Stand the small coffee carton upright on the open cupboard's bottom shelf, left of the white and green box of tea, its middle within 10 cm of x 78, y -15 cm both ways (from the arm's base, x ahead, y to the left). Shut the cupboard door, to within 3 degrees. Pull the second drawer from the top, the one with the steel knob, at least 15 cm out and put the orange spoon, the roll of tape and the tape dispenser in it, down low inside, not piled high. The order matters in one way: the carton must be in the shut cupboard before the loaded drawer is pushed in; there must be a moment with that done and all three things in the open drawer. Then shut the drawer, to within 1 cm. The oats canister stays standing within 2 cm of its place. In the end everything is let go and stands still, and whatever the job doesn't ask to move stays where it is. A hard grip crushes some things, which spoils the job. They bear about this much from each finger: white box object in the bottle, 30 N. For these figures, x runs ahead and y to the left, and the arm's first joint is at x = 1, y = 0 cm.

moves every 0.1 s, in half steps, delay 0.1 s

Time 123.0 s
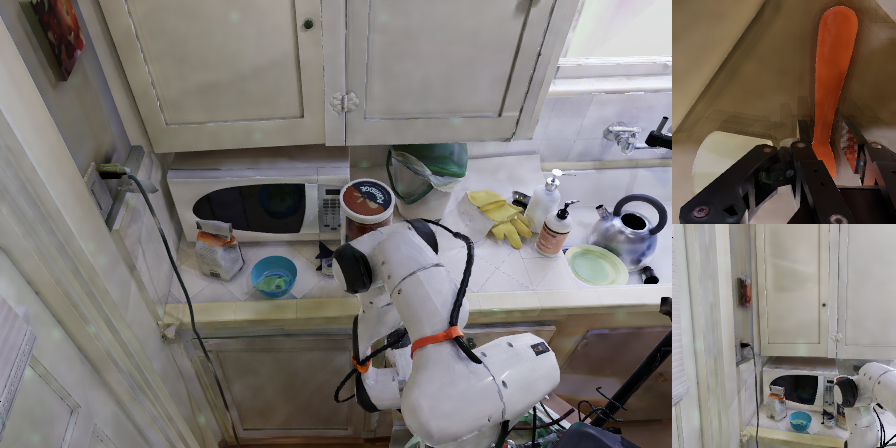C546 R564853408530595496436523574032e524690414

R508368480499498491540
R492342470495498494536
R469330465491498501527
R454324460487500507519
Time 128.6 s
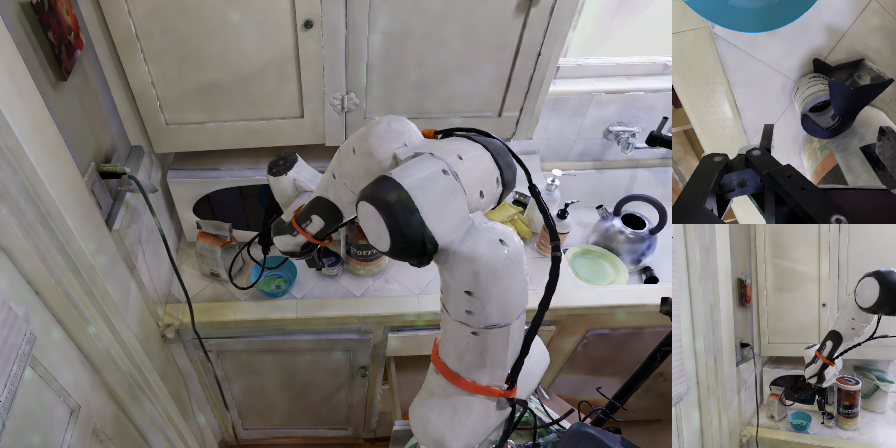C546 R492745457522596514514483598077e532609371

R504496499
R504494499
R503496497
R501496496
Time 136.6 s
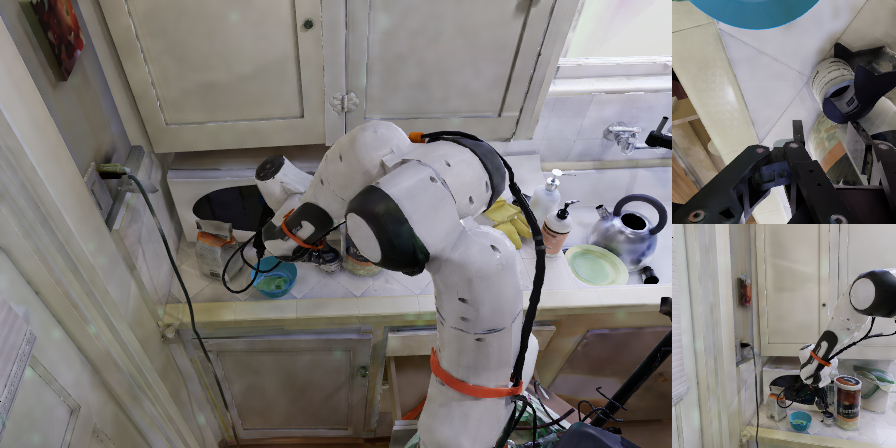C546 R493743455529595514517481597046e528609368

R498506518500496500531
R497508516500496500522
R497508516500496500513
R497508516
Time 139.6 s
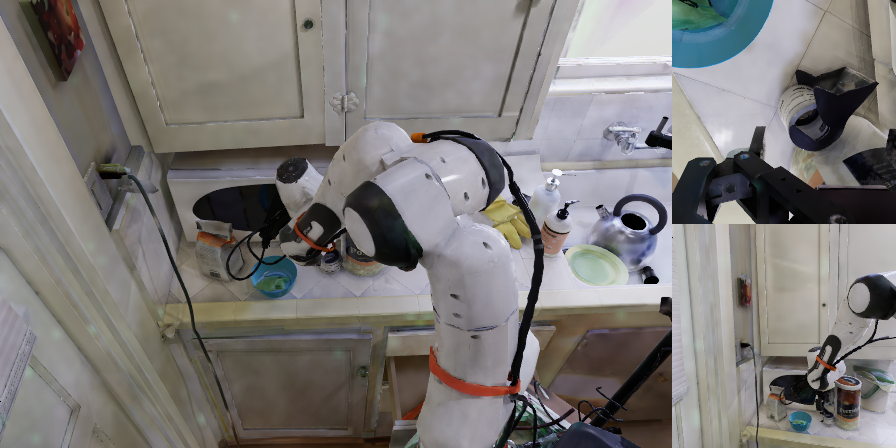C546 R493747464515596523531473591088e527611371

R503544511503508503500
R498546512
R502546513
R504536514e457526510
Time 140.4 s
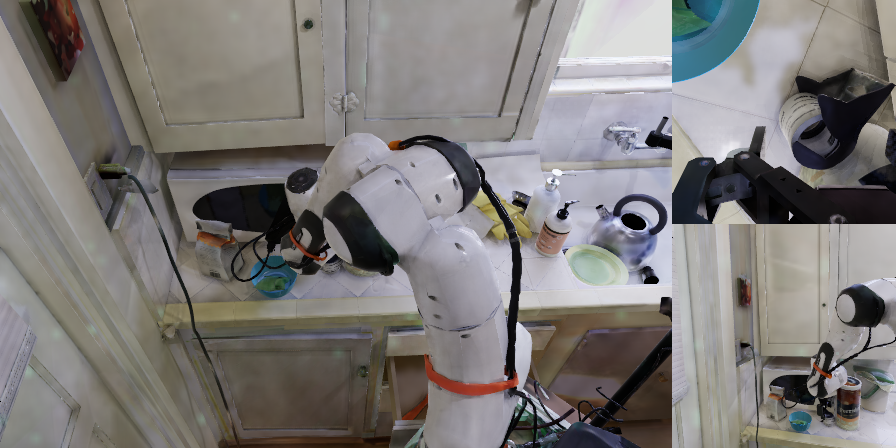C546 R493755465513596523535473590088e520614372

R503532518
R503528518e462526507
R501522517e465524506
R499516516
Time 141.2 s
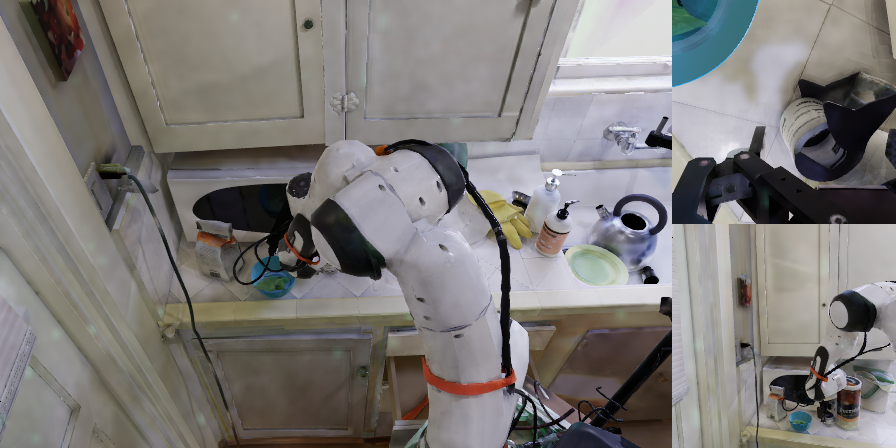C546 R494758466513596524535473590088e516617373

R500508508
R499506504
hold
hold
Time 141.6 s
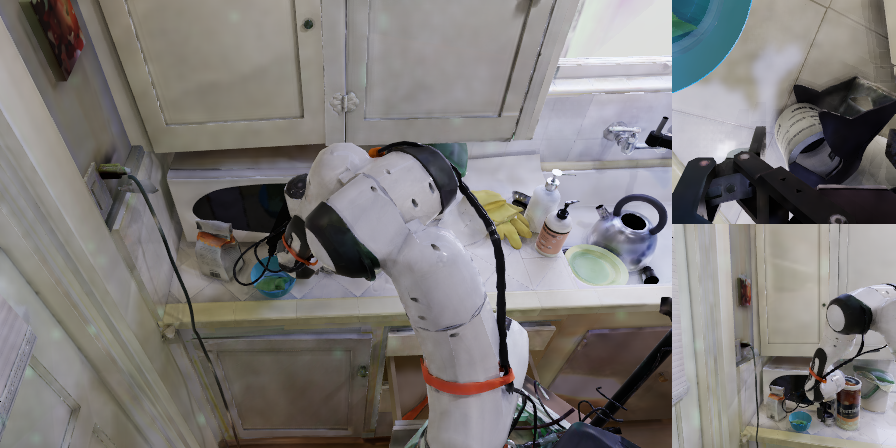C546 R494760467514596524534472590088e515618373

hold
R501496498
R501496498
R501496498
R501496498
R499498497
R499498496
R499498496
R499498496
R499498496
R499498496
R499498496
R501498496
R501498496
R501500496
R501500496
R501502496
R501502496
hold
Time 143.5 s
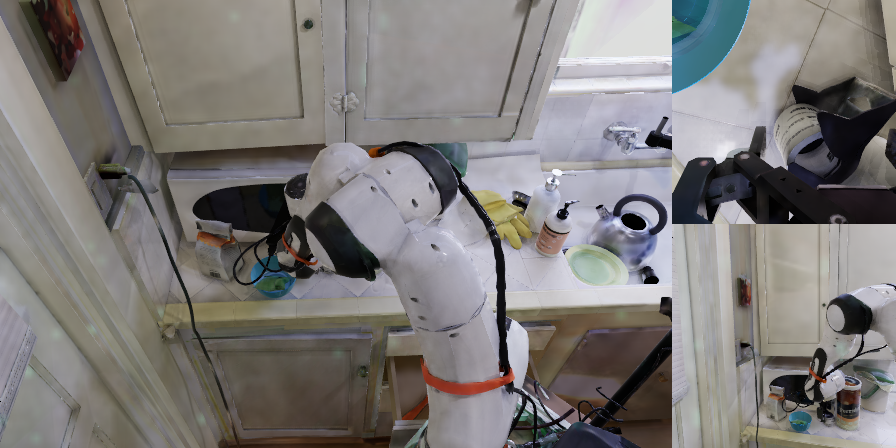C546 R494759467514596524534472590088e515618373

hold
hold
hold
R500500500498500499460
R500500500498500499460
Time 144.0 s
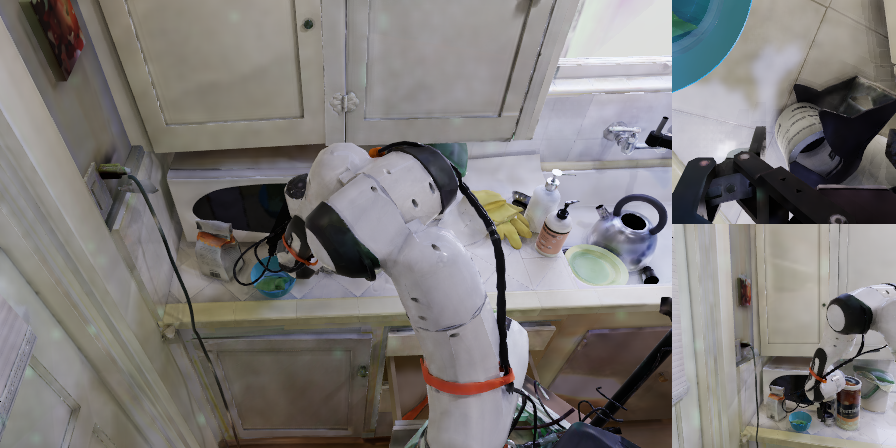C546 R494759467514596524534472590086e515618373

R500500500498500499460
R502500501500500500460
R502500501498500499460
R502502501499500497460
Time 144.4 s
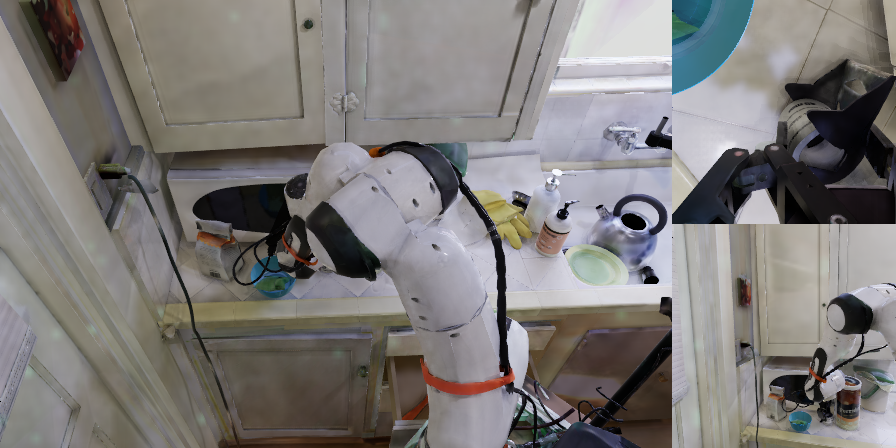C546 R494759467514596524534472590058e515618373

R502502501499500497460
R502502501499500497460
hold
hold
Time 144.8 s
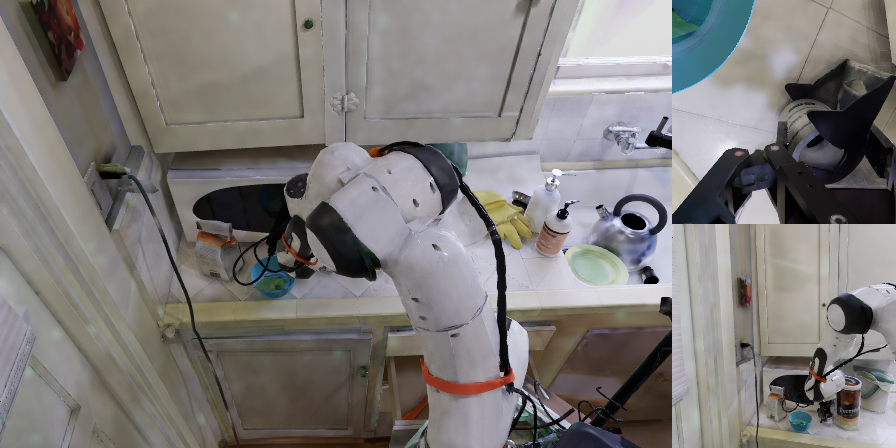C546 R494759467514596524534473590058e515618373

hold
hold
R495472488
R489444474
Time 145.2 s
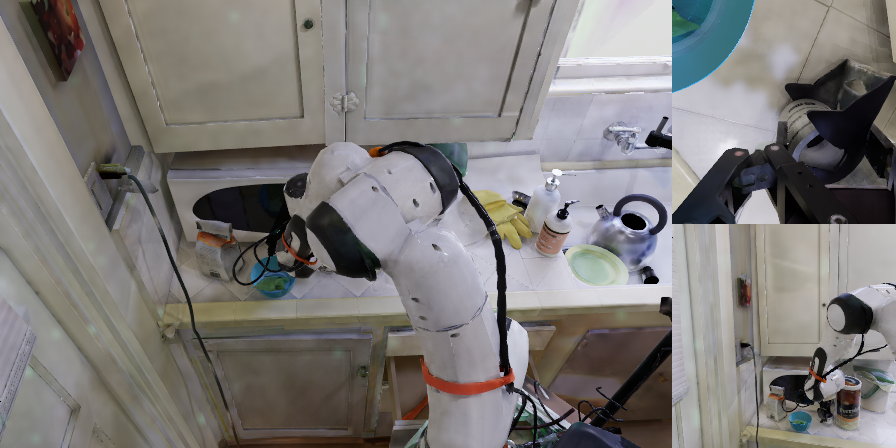C546 R494759467515596523534473590058e516617372

R483416459
R480394450
R486414456
R496444465503504505490e541462456
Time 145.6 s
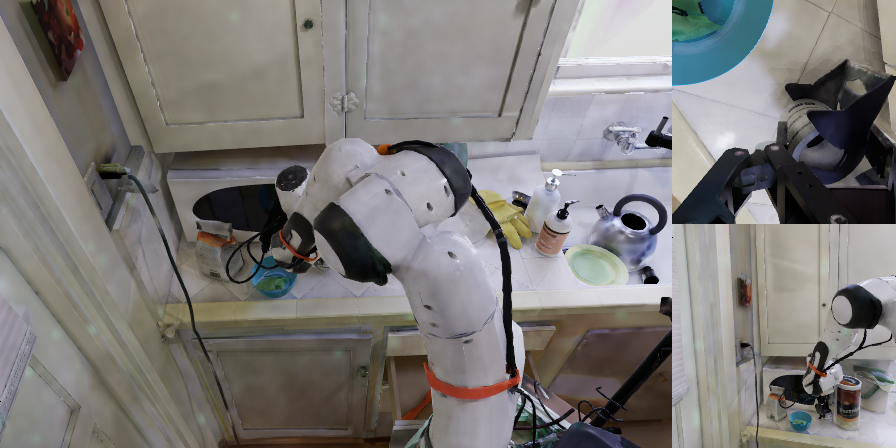C546 R490748463516596523531473591058e519613368

R505474476503504505490e523480472
R510492486
R505498491
R502498494
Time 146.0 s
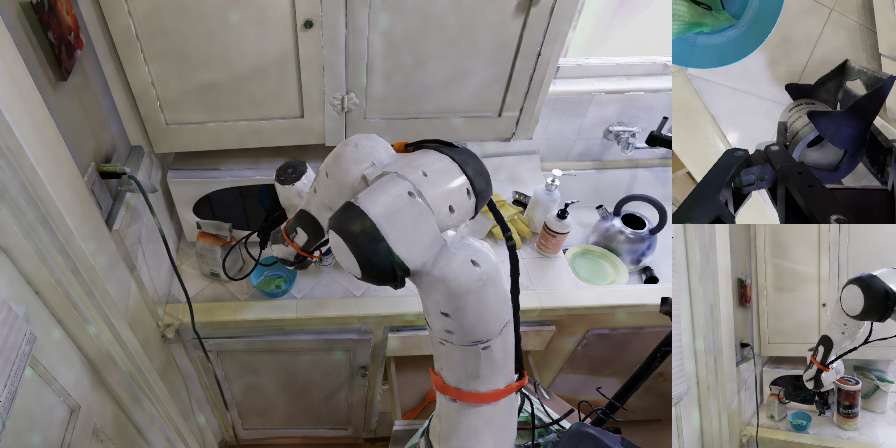C546 R491745460516596523532473591058e522610364

R499496497503504503490
R496496501503502505490
R496496501
R496496501
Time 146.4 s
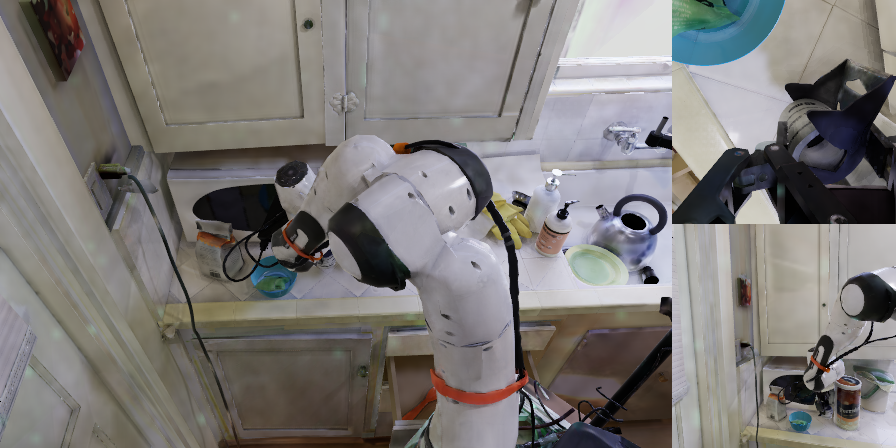C546 R491745460515596523533473590058e523609363

hold
hold
hold
hold
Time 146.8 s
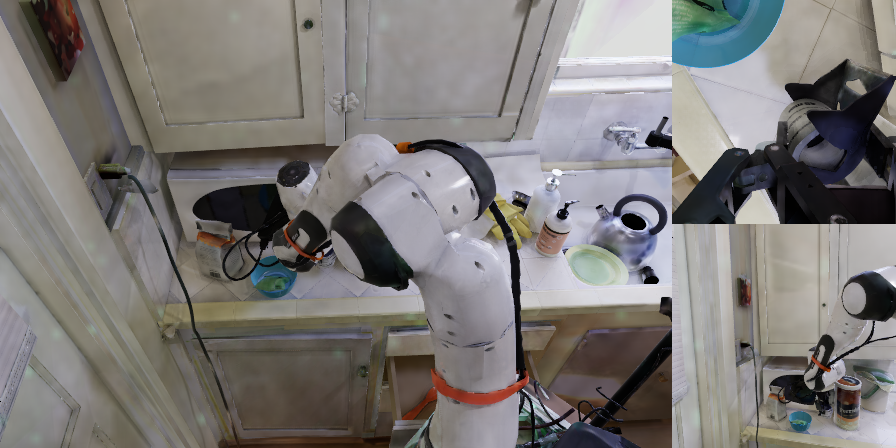C546 R491745460514596524534473590058e523609363

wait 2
R507502471494498498490
R512500441490496499490
R518498414484494499490
R519492420484496499490
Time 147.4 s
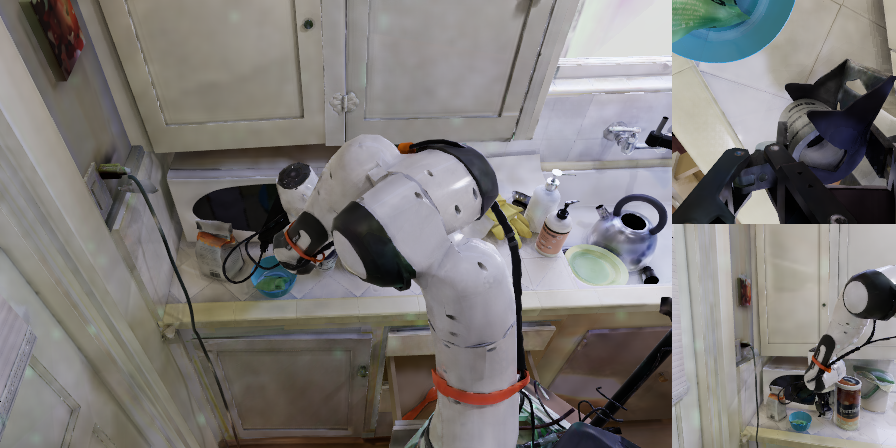C546 R492746455514597521533476591058e526608362

R532488418479492500490
R544484417475488499490
R554486412471482497490
R547486431477484499490
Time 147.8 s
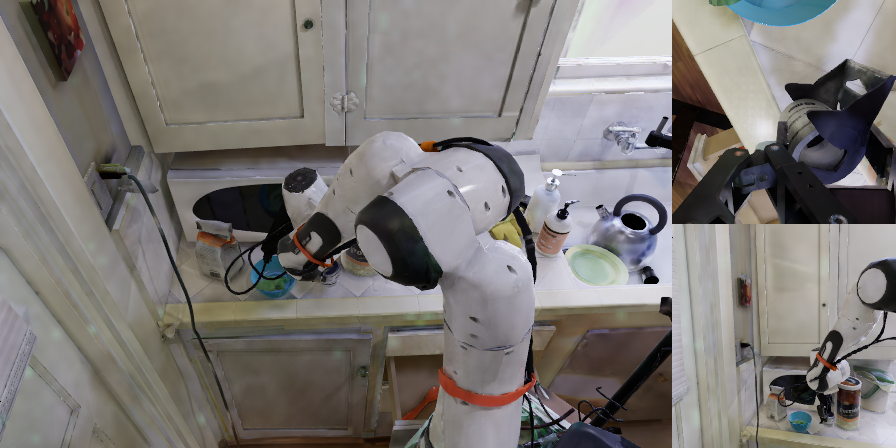C546 R495746443513599511531485594058e533605360

R556486436475480501490
R569486440471476499490
R574488445469474499490
R581488448466472500490
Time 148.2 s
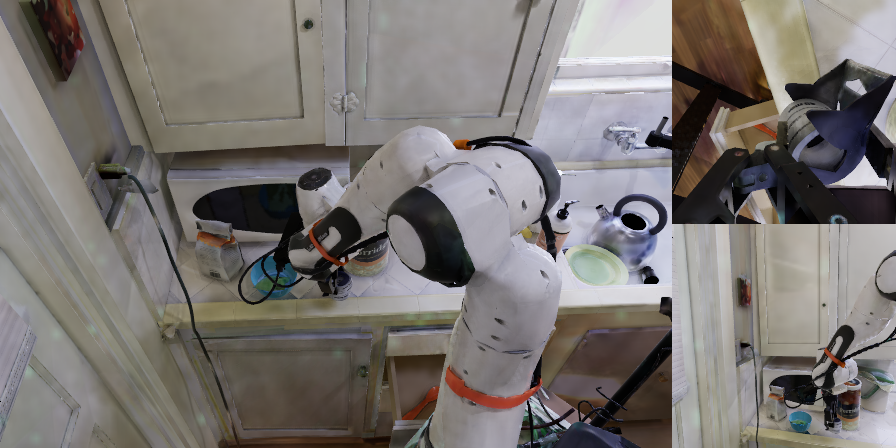C546 R503745434513599500523497597058e542602359

R585488449463470503490
R576490457468474503490
R579492455465472504490
R580494452464470501490
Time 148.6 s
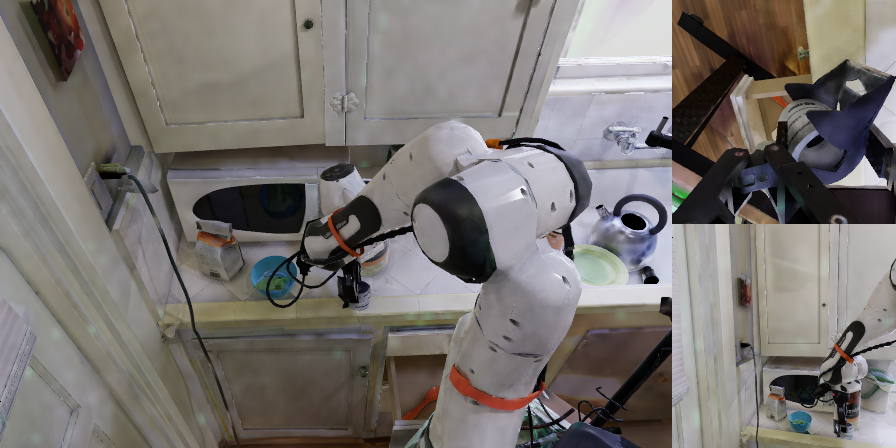C546 R514745427513598486512512599058e548601358

R572496457468472503490
R571506453470472503490
R572514449470470503490
R571520447470470501490
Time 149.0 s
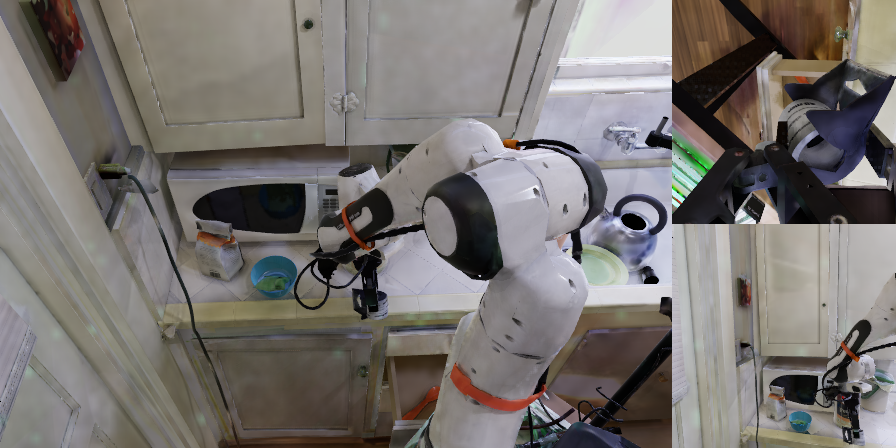C546 R524746420515595474499527596058e551601358

R563536444475470501490
R555550446481470500490
R551562445484468499490
R543556461490474499490
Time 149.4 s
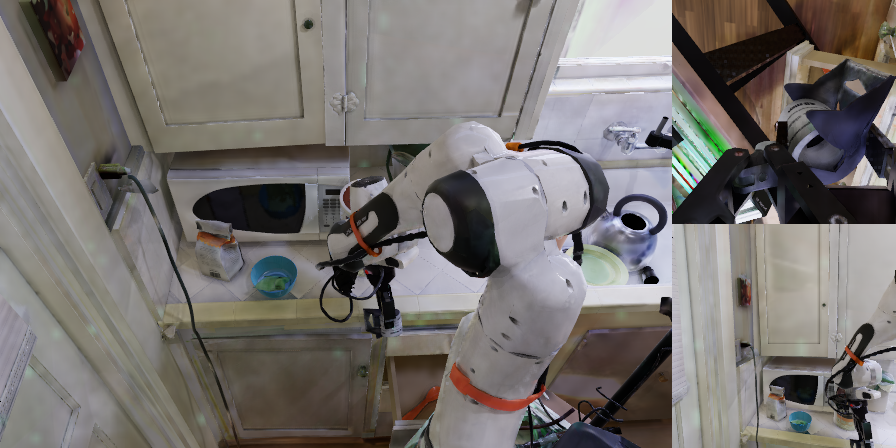C546 R531752410517592466486537592058e550601359

R536564465494474498490
R529572467496474499490
R525582462498472499490
R524570470499476496490
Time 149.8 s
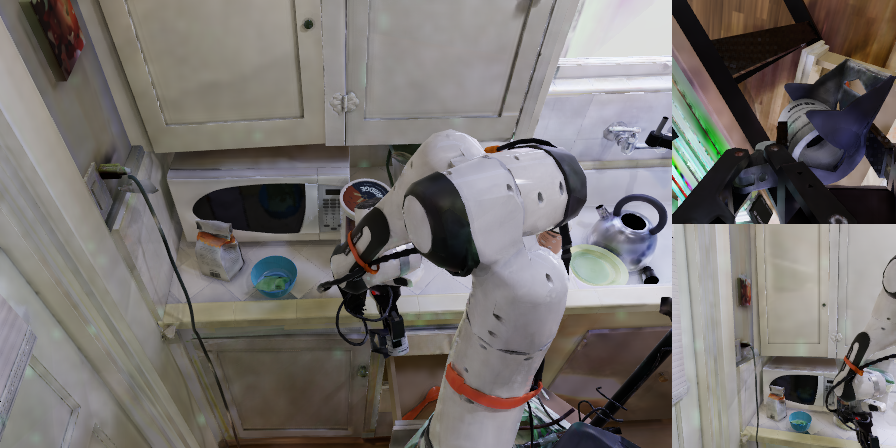C546 R533761403517592465476538589058e543603361

R531576474502476494490
R536582480504476493490
R540592479504474493490
R543580484502478492490
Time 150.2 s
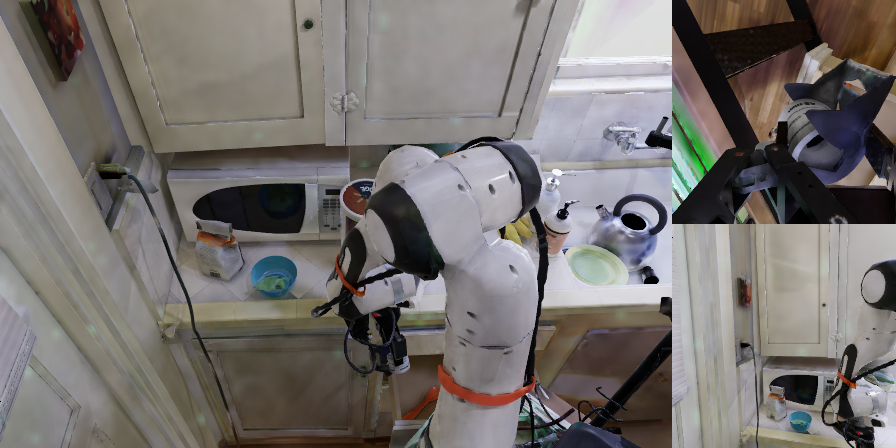C546 R534771398520593470468535588058e531606364

R552584493505480489490
R558588501507482490490
R561594504509482490490
R554580502507484492490
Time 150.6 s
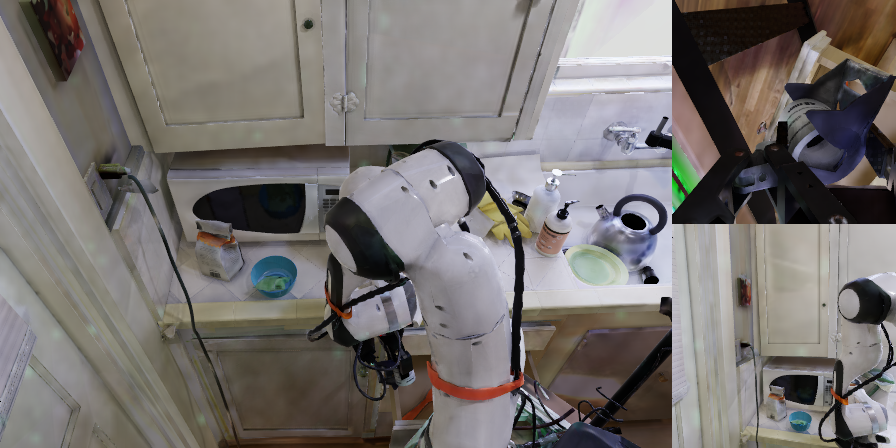C546 R540782396525594477463531588058e520614370

R556584507507486490490
R557586513509488490490
R559594518511488491490
R552584516507490492490
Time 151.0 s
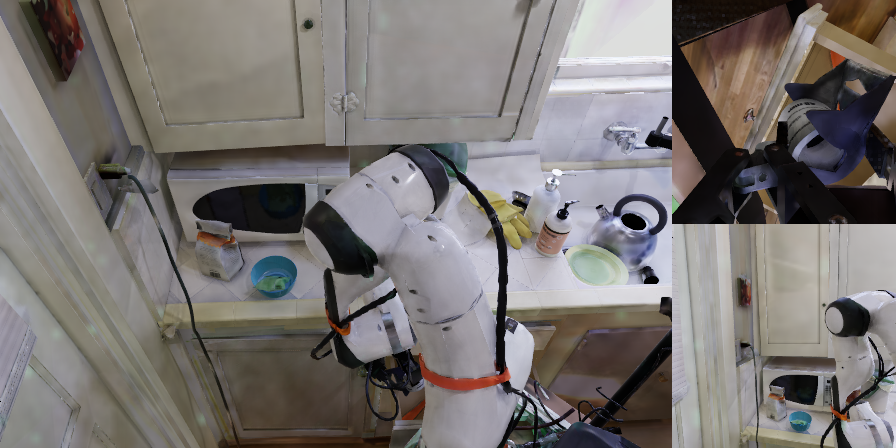C546 R547791398530594486460526588058e513624379

R550592515506492494490
R545598516506492494490
R545608518508492494490
R538596512504492495490
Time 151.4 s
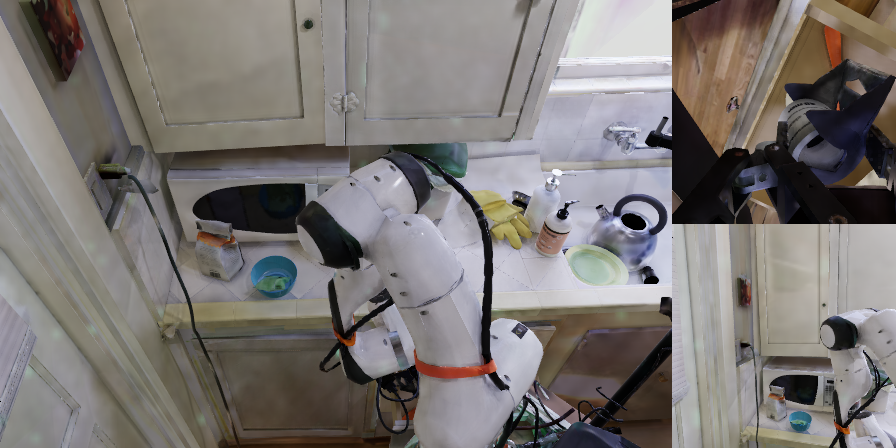C546 R554800401533594493460521589058e510636390

R535604509501494496490
R529610507
R527620508499496502490
R522606505e527616569
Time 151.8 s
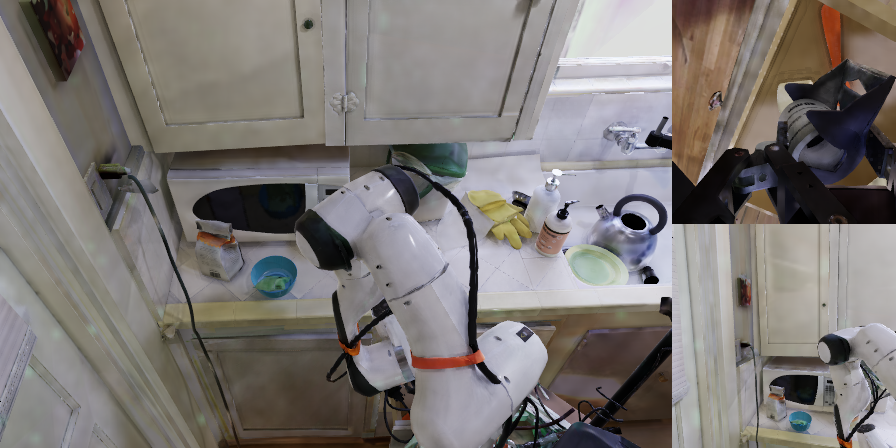C546 R559811403536593496459519589058e509650399

R518612502
R513612500496498505490
R508610502494498505490
R506602500494496505490
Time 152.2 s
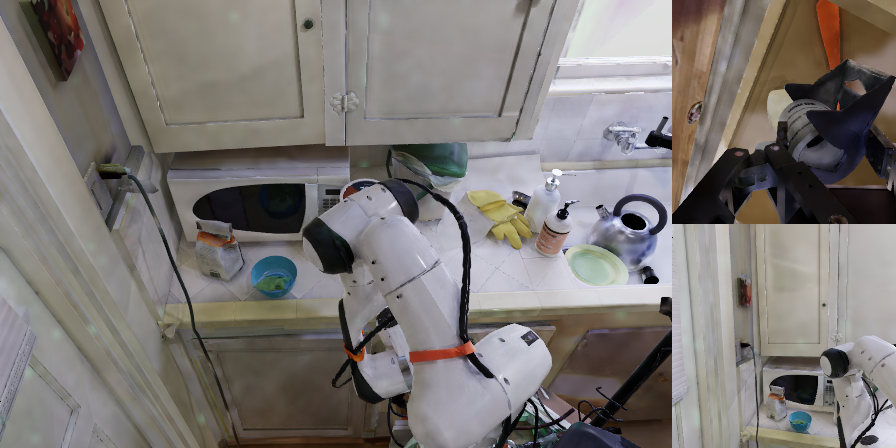C546 R562823405535594497460518590058e511663406

R503592499494496505490
R497580497496494507490
R494570494496496507490
R490562491496496507490
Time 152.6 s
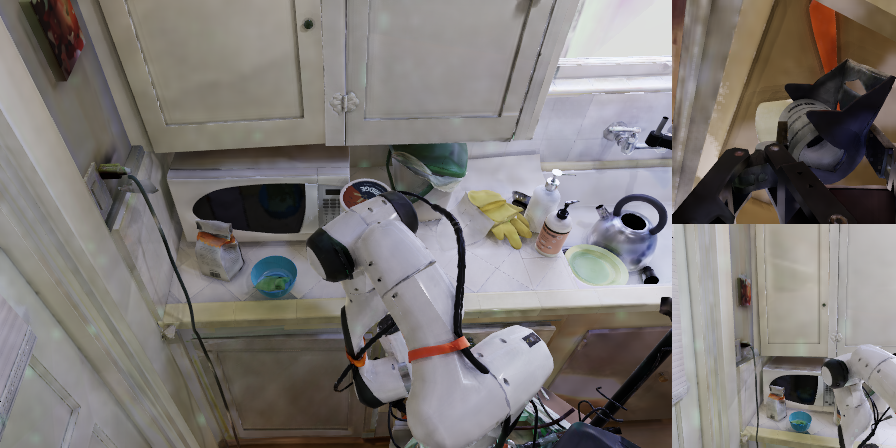C546 R562831406535594497460518590058e512672408

R490554491494496506490
R490550491494496506490
R491548489494496506490
R492548487494496506490
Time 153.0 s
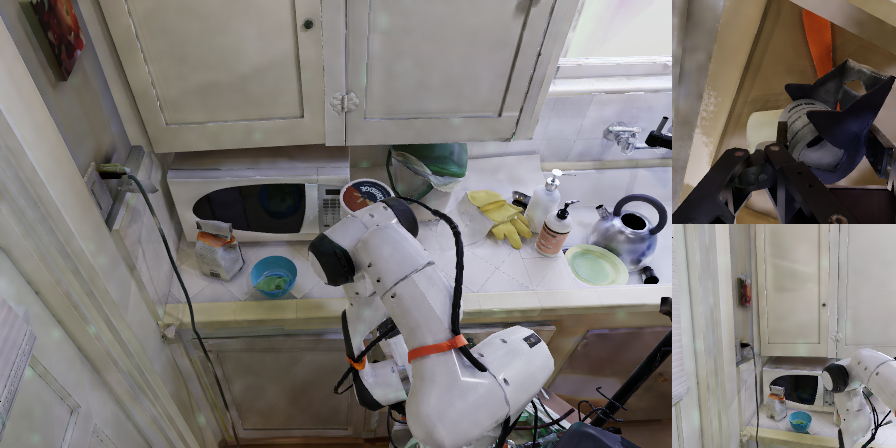C546 R562835407534594497460517590058e513676409

R492546487494496506490
R494540486494498506490
R494534486494498505490
R494528486494498505490
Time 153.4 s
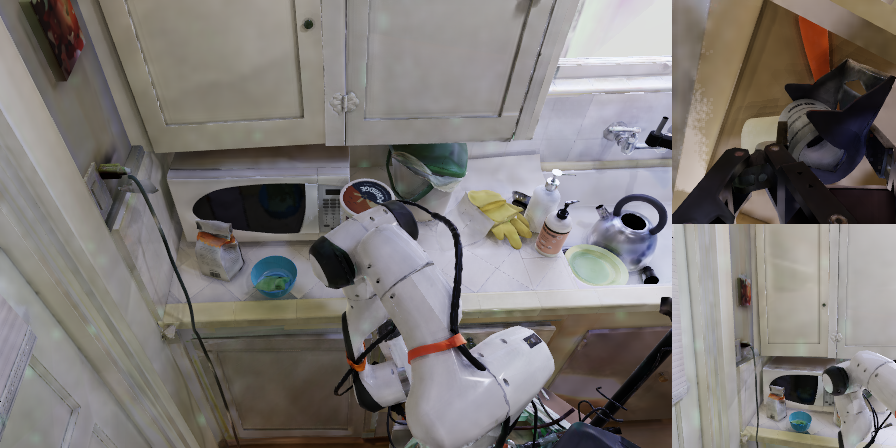C546 R562838407534594497460517590058e513678409

R492526485494498505490
R493524483494498505490
R493524483494498505490
R497522484494498505490
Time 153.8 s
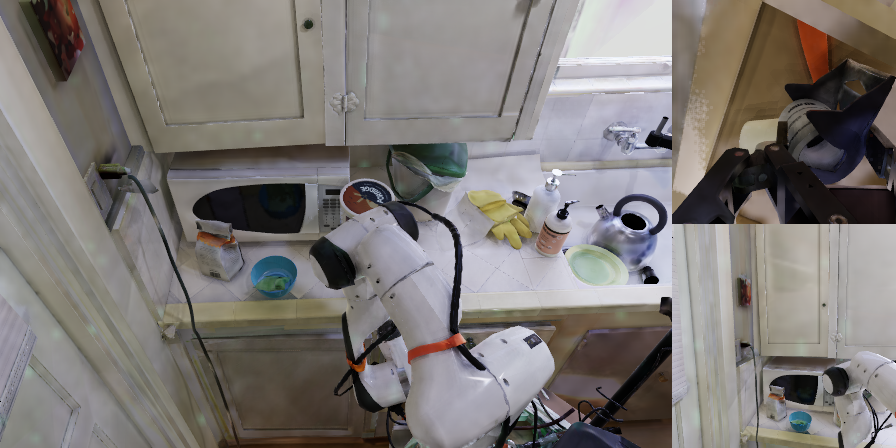C546 R561839406533594497459517590058e514679410

R499516489
R501510496
hold
R499498504
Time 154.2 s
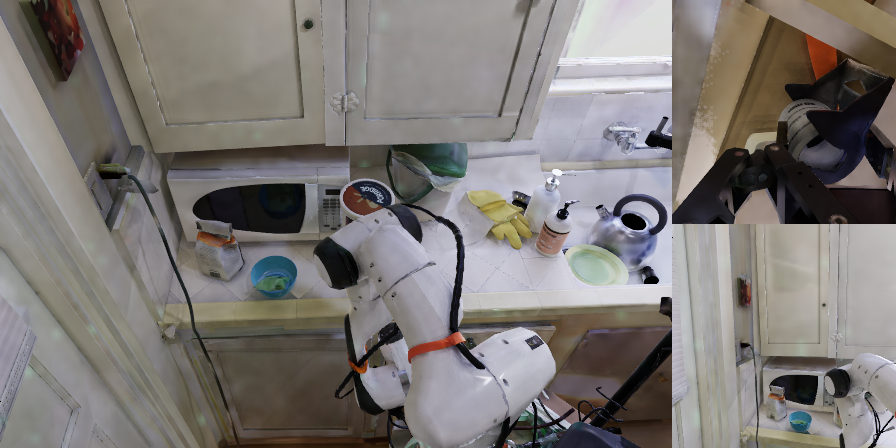C546 R561841405532595495459519589058e515681411

R497496503
R497496501
R498494499
R500494500
R500494500
R501494498
R501494498
R501494498
R501494498
R501494498
R501494498
R500496500
